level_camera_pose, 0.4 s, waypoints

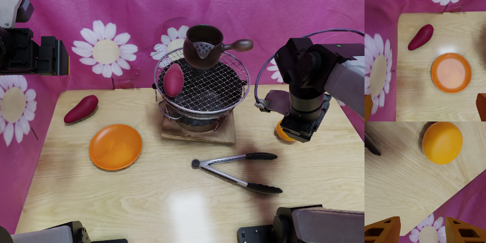R 322 423 304, 47 87 16, 50 -41 76, 37. L -258 274 304, -6 87 48, 100 1 10, 93. Camera 585, 4 81 59, 100 -6 0
R581606326547587516550459576037 L436569326494587548600501510093

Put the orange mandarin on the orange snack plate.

R581606326547587516550459576032
